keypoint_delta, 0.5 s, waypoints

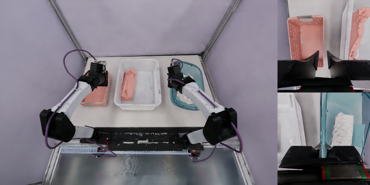R 212 696 462, 14 72 68, 99 -9 -10, 11. L -271 687 477, -6 74 67, 100 9 -1, 29. Camera 859, -3 87 49, 100 3 0

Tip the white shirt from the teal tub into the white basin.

R500505500512502494489504497 L500500500500500499500500499
